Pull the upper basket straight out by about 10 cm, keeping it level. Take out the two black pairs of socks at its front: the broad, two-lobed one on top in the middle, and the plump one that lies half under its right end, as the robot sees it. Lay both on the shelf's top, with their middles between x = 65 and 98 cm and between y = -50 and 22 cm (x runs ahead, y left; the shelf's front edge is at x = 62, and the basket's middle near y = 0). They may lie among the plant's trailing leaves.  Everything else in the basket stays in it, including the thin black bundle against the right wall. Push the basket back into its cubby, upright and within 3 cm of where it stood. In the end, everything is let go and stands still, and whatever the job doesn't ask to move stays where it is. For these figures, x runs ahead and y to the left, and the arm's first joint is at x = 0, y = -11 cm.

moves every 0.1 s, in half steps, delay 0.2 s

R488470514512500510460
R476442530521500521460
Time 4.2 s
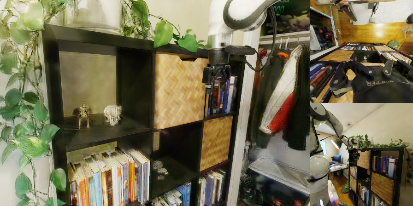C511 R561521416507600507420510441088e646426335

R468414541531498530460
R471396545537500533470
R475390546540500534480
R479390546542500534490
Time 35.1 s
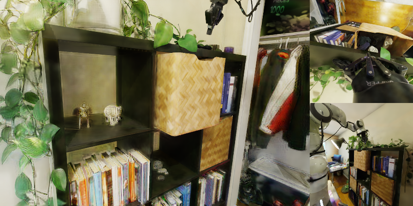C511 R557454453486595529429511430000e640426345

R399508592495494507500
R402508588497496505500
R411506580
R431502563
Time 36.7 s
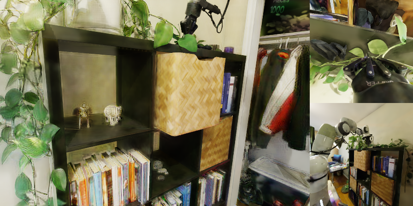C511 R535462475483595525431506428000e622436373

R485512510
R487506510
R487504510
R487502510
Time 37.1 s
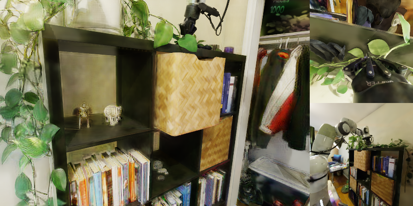C511 R534464476483595525431506428000e622436373

R487504510
R489504508
R493504505
R495502505
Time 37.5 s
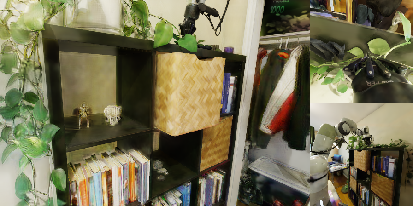C511 R534464476482595526431507428000e622436373

R496502503
hold
hold
hold
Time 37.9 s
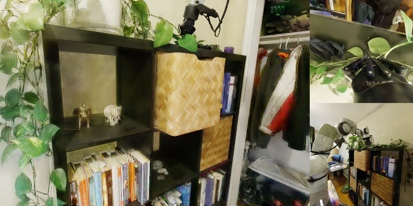C511 R533465477481595527431507428000e622436372

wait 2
R517490479500500500540
R533482454500500500540
R545476438500500500540
R560476418500500500540
R571480406500500498531
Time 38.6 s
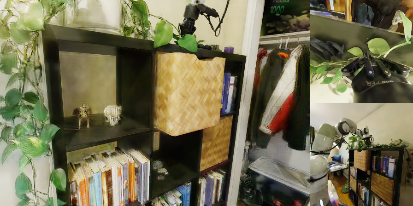C511 R533464476482595527431507428017e623436371

R571488406500502498522
R576502405504502489512
R575512410507502483500
R570518418509502478500
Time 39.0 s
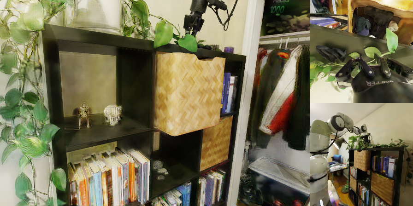C511 R540460466484595528432510427052e629430361

R551518436507502483500
R544518443506504485500
R541516451506504485500
R540516455506504487500
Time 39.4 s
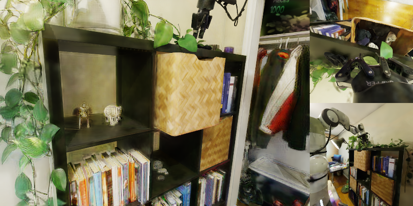C511 R548460456492594532433519428054e635427352

R538512458504504487500
R534510460502504490500
R533508463503504491500
R531508465503504491500
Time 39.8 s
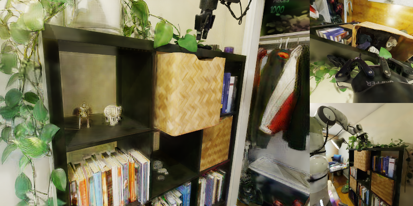C511 R551462452497594535435525429054e637427347

R531508465503504491500
R529508465503504491500
R526506470501504492500
R522504474499504494500
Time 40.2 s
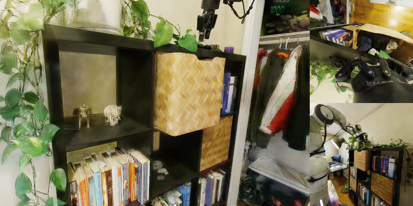C511 R553463450501593537435529429054e639426345

R521504479
R519504481
R519504481
R517502481
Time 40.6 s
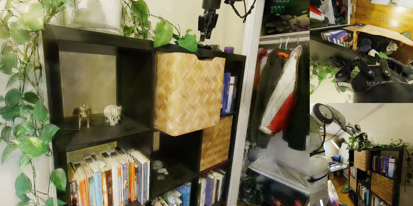C511 R554463449502593538436530430054e639426343

R516502483
R510500488
R507500495
hold
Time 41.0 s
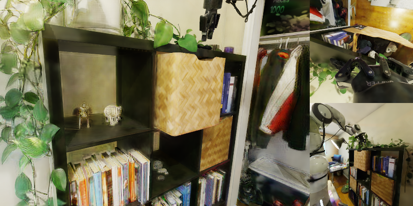C511 R556463447504593537435530430054e640426342

hold
R499502504
R499500504
R499500504
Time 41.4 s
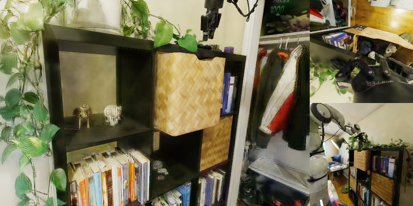C511 R556463446504593537435530430054e641426341

R499500504
R497500505
R496500503
R496500503
R496500503
R496500503
R496500503
R496500503
R496500503
R496500503
R496498503
R496498503
R496498503
R496498503
R500524514501502506500
R502552524500504512500
R505556521500504510500
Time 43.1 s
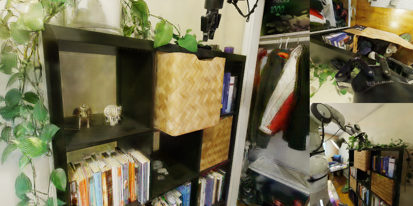C511 R556464446504593537435530431054e640426342

R509570519498506512500
R510570515496508515500
R510568511496508515500
R510552502496506513500
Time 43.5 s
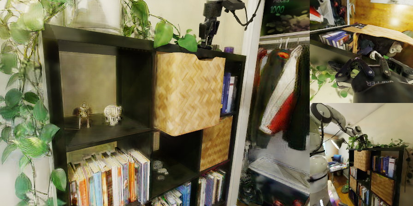C511 R556471451501592538433529432054e640426342

R510544498498506510500
R510536496498506510500
R509534495498506510500
R511532494498506510500
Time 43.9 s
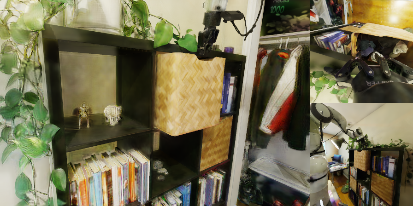C511 R557478454499593538430526433054e641426342

R511530494498504510500
R511528492498504510500
R511526492497504509500
R511524490497504509500
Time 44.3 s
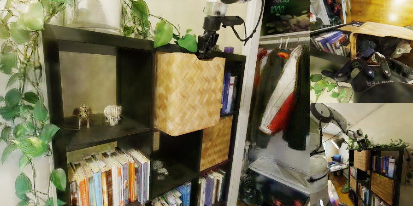C511 R557482456497593538429524434054e641426343

R510520488497504509500
R510516486497504507500
R510510486497504507500
R510508486499502506500
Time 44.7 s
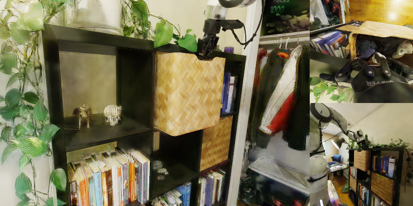C511 R557484457495593537428523435054e641426343

R508506487499502506500
R510506484499502504500
R510504484
R508502487
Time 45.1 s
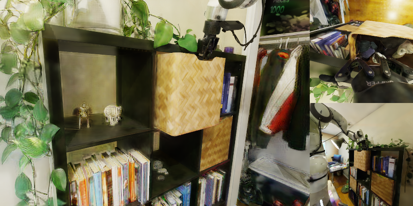C511 R557485457494593537427522435054e641426342

R503500491
R499500494
hold
R496502501
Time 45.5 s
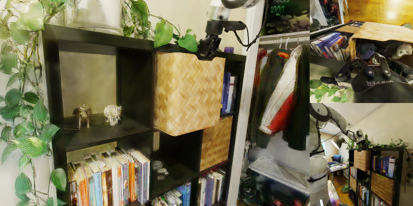C511 R559485455494593537426521436054e643426341

R496502501
R496500503
R496500503
R497500505
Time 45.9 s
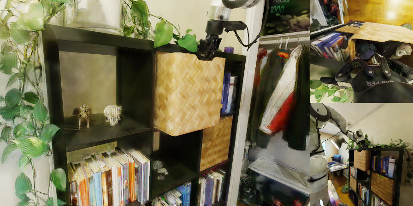C511 R559485455494593537426520436054e643426340

R497500505
R499500504
R499500504
R497500505
R497500505
R497500505
R496498503
R498498502
R498496502
R498496502
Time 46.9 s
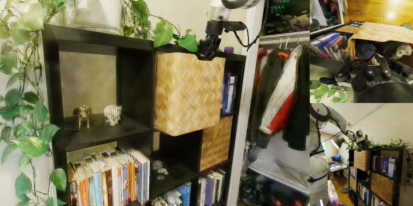C511 R558486455493593537426520436054e643426341

hold
hold
hold
hold
hold
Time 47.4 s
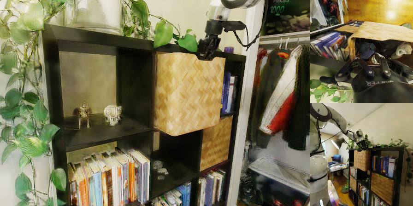C511 R558485455493593537426520436054e643426341

hold
R497508496495486505480
R491518493489472508480
R484526490486460512483
R483530493484454517493
R482532491485452519500
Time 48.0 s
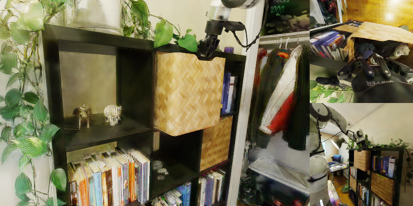C511 R557486455490594533430517430037e643426342

R482534491487452518500
R482538491488454516500
R480542491490458516500
R479552495494472511500
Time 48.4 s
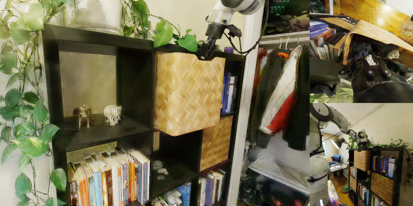C511 R554490454477595521447506416034e643426344

R480554499497482509500
R482552501501490506500
R484546500501494506500
R490538500501496506500
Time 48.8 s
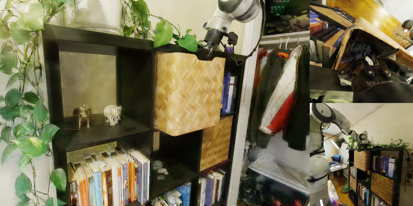C511 R552497454471595514458500409034e642426348

R494530499
R496522499
R498520498
R497520496
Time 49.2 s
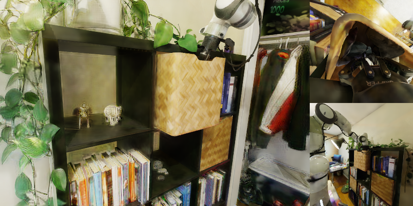C511 R549502454470595513459500409034e640426350

R497522496
R497522496
R497520496
R499520496
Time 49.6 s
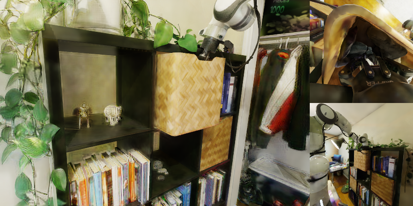C511 R549504455470594513459500409034e639427350

R499518494501498504466
R501516494501498504466
R501516494500498502469
R503516495502498502478
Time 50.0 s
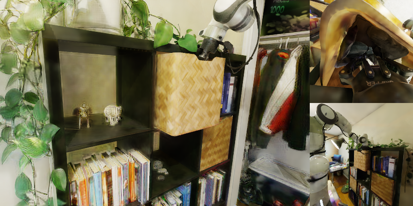C511 R548504455470594513459500409026e639427351

R503514495502498502479
R503510495500498502479
R505506493
R505502493
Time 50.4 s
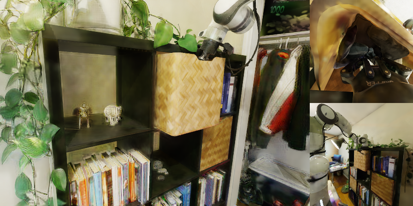C511 R548506455469594514460500409021e639427351

R505500495
R505500495
R505500493
R505500495
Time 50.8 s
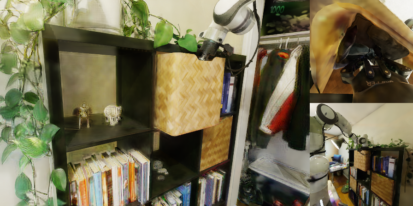C511 R548506455468594514460500408021e639427351

R505500495
R505500495
R505500495
R503500495
R504500497
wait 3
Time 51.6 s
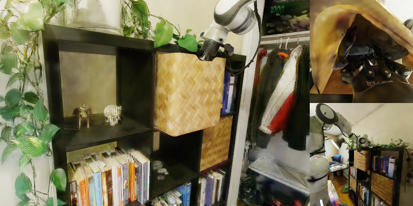C511 R548506454468594514460500408020e640427350

hold
R503484495
R505470491
R508452485
R507438483
R509424478
R507412477
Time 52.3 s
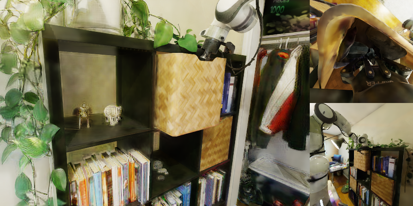C511 R549504453468594513460499408020e641426348

R503394479502508498490
R499378478501514496490
R492362477501522494490
R491354483501528492490
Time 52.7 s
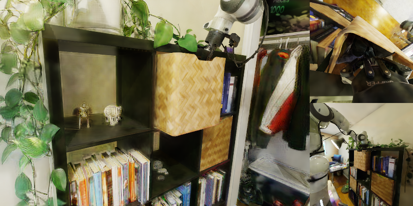C511 R551495449468594512460499408020e644426345

R490348500505536491490
R488344514506544489490
R487344522508548489490
R486342526510550488490
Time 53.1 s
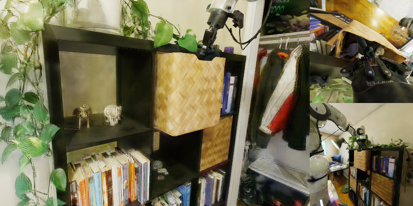C511 R552477444472595514451499413020e646426341

R483382533509538493490
R481424537505526495490
R482462539504516497490
R484478539504512497490
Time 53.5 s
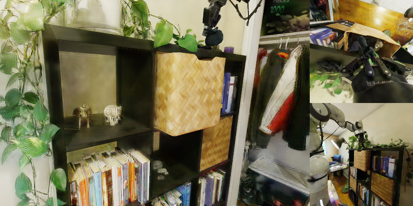C511 R552458442480596521436504423020e644426342

R485482535504510499490
R486478530504510499481
R488474524504508499491
R490474516504504501500
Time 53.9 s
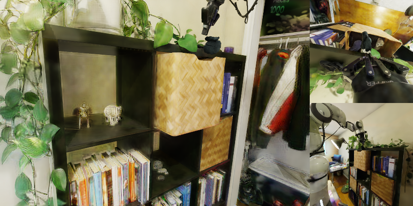C511 R551458444482596522433504426004e641426344

R500500500500500500500
R500500500
R502504498
hold
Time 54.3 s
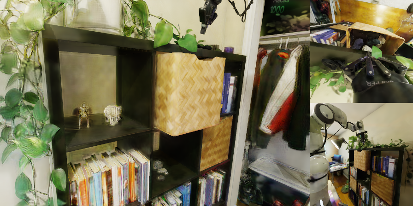C511 R550456447483596523431505427000e639426347

hold
hold
R501500496
R503500495
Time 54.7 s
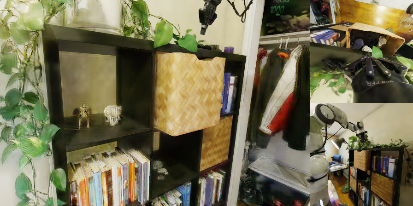C511 R550457447484596522431505427000e639426347

R503500495
R503500495
R487524484498502500540
R474548474496504499540
R463564467493508497540
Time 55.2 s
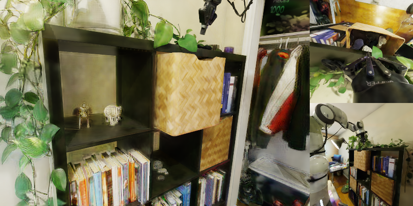C511 R550457447484596522432505427001e639426347

R454578465493510497540
R450582467494510499540
R453578473496510499540
R465560481498508500540
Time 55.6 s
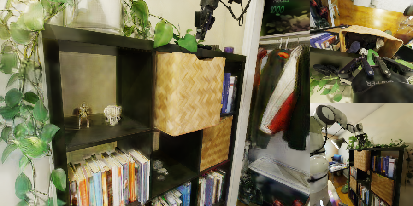C511 R545464442487597518430504429036e638426347

R469550485500508500532
R472542488500508502523
R474540488502508502513
R476538490502506500500
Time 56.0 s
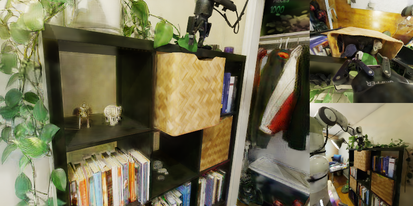C511 R540473438488598515428502431075e636427348

R478534491
R479530493
R481528495502504502500
R481526495
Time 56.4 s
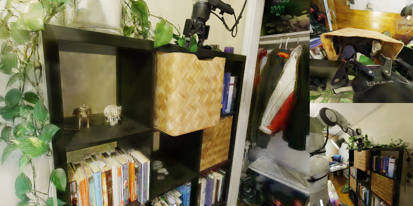C511 R538477436489598514427502432083e636427348

R483526495502506502500
R483524497
R486520498
R488514500
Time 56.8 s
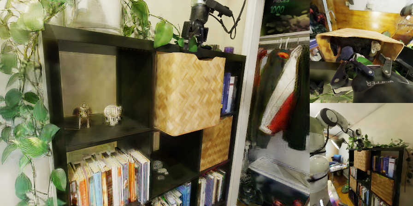C511 R537479435490599514426502433083e635427349

R490512502
R490510502
R492510499
R496508501
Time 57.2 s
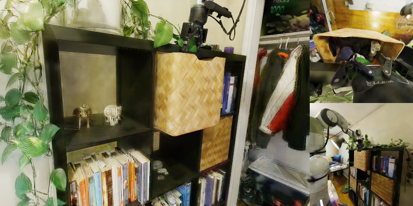C511 R536480435490598514425502433083e635427349

R500504500
R504500501
R504498501
R504496501
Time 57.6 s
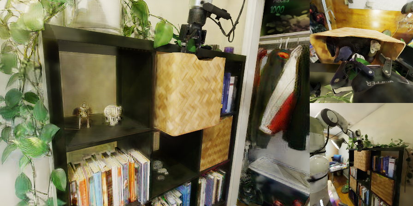C511 R534482435489598515425502434083e635427349

R502496500
R502496498
R502496498
R502496498
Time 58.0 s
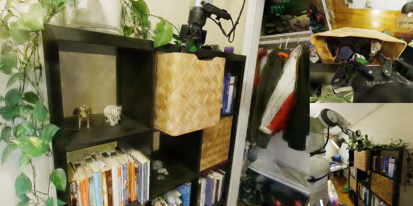C511 R535482435489598515425502434083e635427349

hold
hold
hold
hold
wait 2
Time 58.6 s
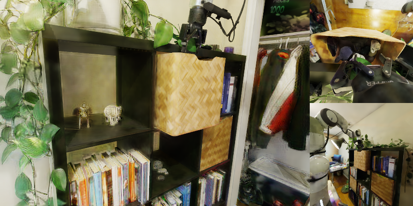C511 R535481435489598516425502434083e635427348

R507502495497484496460
R515500490497468494460
R520500487496456490460
R524498482495452491463
R525498476493450491473
